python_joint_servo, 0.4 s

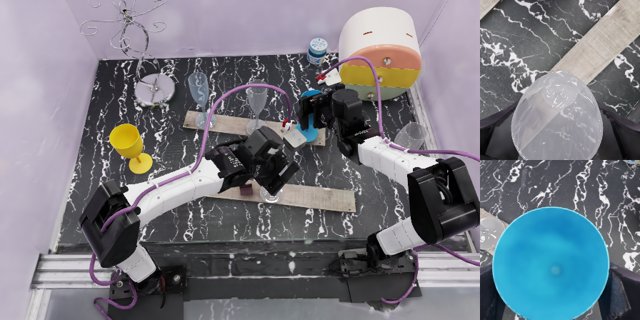R joints 16 84 44 17 -1 1, 415 -184 147, 89 26 -38, 28 -96 0, 77. L joints -59 92 70 -24 -1 0, 223 -51 140, 37 -58 -73, -84 -54 0, 67. Camera -174 47 962, 47 -1 -88, -8 -100 -3
right.servo_j([0.276, 1.461, 0.775, 0.300, -0.009, 0.011])
right.gripper.move(0.077)
left.servo_j([-1.023, 1.608, 1.217, -0.423, -0.016, -0.004])
left.gripper.move(0.067)

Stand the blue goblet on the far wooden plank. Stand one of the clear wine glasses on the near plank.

right.servo_j([0.279, 1.470, 0.749, 0.322, -0.006, 0.009])
right.gripper.move(0.091)
left.servo_j([-1.020, 1.602, 1.176, -0.383, -0.010, -0.005])
left.gripper.move(0.091)
